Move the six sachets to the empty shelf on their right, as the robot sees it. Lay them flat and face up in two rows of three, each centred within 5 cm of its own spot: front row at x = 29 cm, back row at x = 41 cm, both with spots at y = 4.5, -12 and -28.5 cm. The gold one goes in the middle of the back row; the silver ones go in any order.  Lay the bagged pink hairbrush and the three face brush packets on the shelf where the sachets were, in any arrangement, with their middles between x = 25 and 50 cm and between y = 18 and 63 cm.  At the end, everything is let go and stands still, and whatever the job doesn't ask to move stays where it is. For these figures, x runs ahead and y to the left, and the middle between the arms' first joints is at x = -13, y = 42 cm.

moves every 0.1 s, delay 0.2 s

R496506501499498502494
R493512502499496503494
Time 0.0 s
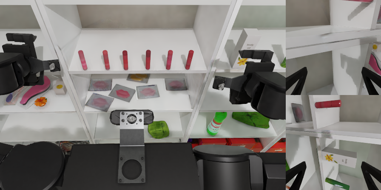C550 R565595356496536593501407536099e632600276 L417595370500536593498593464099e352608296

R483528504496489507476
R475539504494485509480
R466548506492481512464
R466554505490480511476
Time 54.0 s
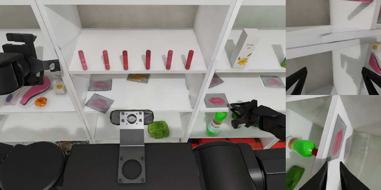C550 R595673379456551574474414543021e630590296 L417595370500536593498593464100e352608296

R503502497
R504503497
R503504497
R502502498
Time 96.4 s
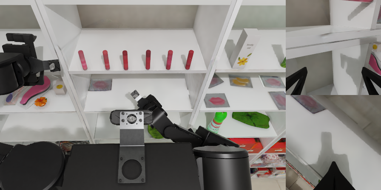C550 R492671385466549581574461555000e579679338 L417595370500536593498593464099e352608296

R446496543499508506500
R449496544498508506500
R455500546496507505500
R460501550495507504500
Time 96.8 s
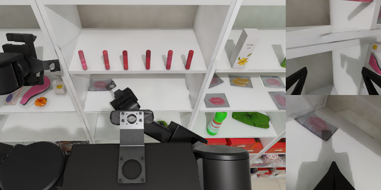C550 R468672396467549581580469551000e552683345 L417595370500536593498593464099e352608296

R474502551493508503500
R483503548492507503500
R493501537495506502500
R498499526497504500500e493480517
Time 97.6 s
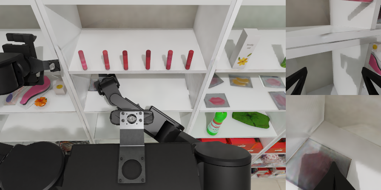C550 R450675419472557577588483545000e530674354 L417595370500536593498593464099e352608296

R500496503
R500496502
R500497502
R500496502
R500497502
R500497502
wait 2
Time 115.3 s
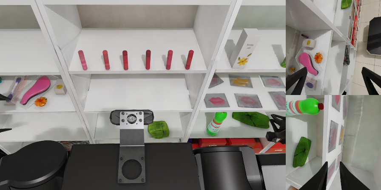C550 R629666362479538590492408537021e627580289 L384639342548575546519542411099e361590249

L472527516485487498500e493490536
L480528525489482493500e494493536
L485529535492478490500
L493527543498478487500
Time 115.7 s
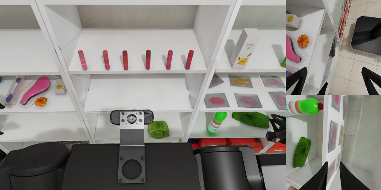C550 R629665362479538590492408537021e627580289 L373650345546583531533517407099e357588262

L499523546502478485500
L503520546504478485500
L505523547504479486500
L509521550504481488500
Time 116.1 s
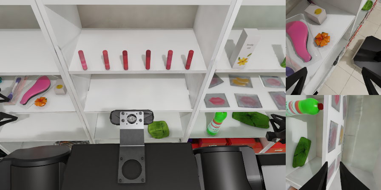C550 R629665362479538590492408537021e627580289 L371657364549572549563509423099e354592274

L510519554503481489500
L511513555502484493500
L511508557501486496500
L511496557502488497500
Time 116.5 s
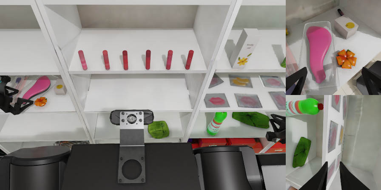C550 R629665362479538590492408537021e627580289 L372665385541562567584502446099e352603284

L508492552502490499500
L504493536501493500500
L502494524501496500500
L499496511
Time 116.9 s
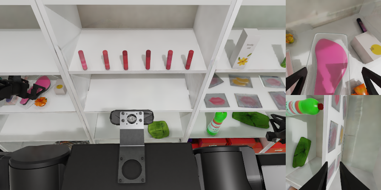C550 R629665362479538590492408537021e627580289 L375667404531562572592500460099e352616295

L496495506
L498496503
L498496503
L499496503
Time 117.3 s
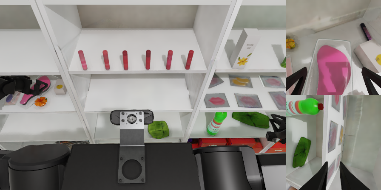C550 R629665362479538590492408537021e627580289 L376666408530562573593500463099e352619298

L499496503
L499497503
hold
hold
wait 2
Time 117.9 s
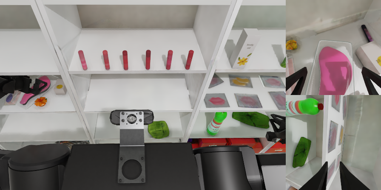C550 R629665362479538590492408537021e627580289 L375666409529562573593500463099e352619299

L502503500
L504506501500501500500
L505515501500502499500
L504523500
L500528498
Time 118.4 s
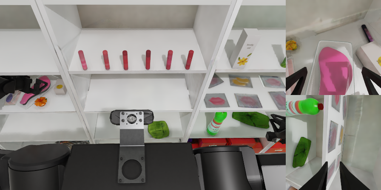C550 R629665362479538590492408537021e627580289 L376666409529561574593501462099e353620299

L499530495497500500500
L500523495
L500517495
L500512496
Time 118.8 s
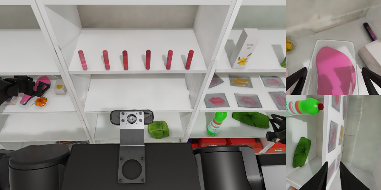C550 R629665362479538590492408537021e627580289 L376671411530559575593501462099e353622301

L500511496
L501510496
L501510495
L501510495
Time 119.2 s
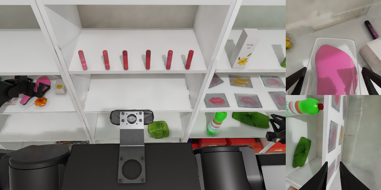C550 R629665362479538590492408537021e627580289 L376672411530560575593501462099e353623301

L501510495
L501508496
L500503498
hold
L500501499500500500460
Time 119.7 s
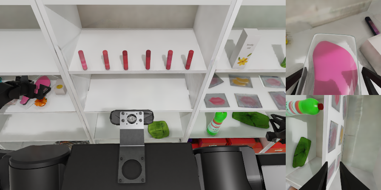C550 R629665362479538590492408537021e627580289 L376675410530561573592500462099e353623301

L500501500500500500460
L500500499499500501461
L500500500500500501482
L500499500500500500485
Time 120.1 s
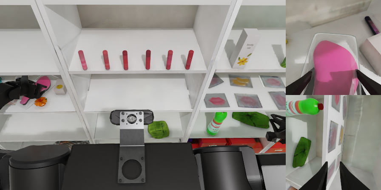C550 R629665362479538590492408537021e627580289 L376675409530561573592500462064e353623301

L500499500500500500485
L500499500500500500485
L500497500
L500495500
L500490500
L500484501
